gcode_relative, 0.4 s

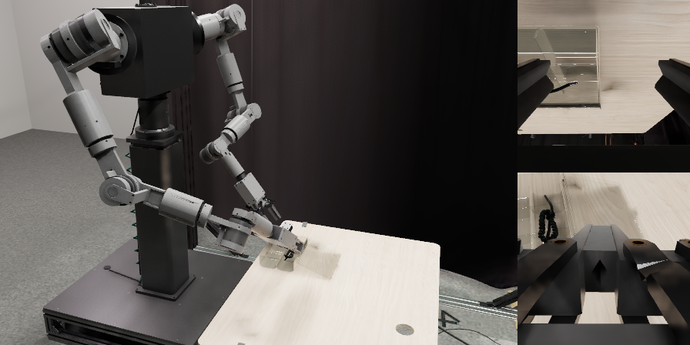R 498 -107 116, 22 75 -63, 97 -26 3, 0. L 349 115 74, 61 1 -79, -1 100 1, 74. Camera 849 -1408 860, -33 88 -34, 94 35 0

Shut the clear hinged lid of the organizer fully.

T1 G91 G1 X4.7 Y-20.7 Z-25.3 A8.0 B-1.7 C-5.9 S0.5
